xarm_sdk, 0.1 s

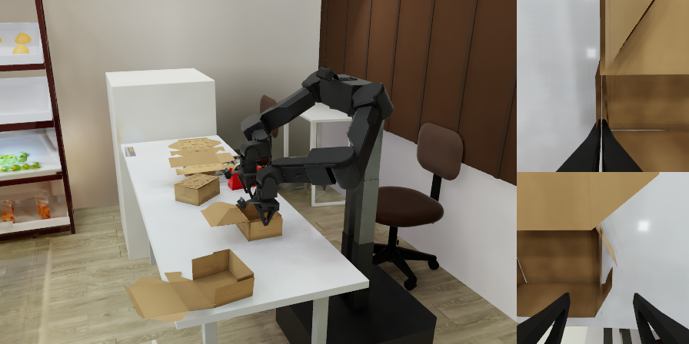R 434 62 113, 1 5 -100, 0 -100 -5, 65. L 434 235 66, 1 0 -100, 1 -100 0, 1. Camera 989 1686 827, -32 -88 -34, -94 34 0
right.set_servo_cartesian([433.6, 62.2, 112.8, -177.1, -0.6, -0.3])
right.set_gripper_position(549)
left.set_servo_cartesian([433.9, 235.4, 65.5, 179.8, -0.4, 0.5])
left.set_gripper_position(12)

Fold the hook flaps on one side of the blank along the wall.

right.set_servo_cartesian([432.9, 63.2, 113.4, -176.7, -0.7, 0.2])
right.set_gripper_position(558)
left.set_servo_cartesian([432.0, 235.6, 63.7, 179.9, -0.2, 0.3])
left.set_gripper_position(0)
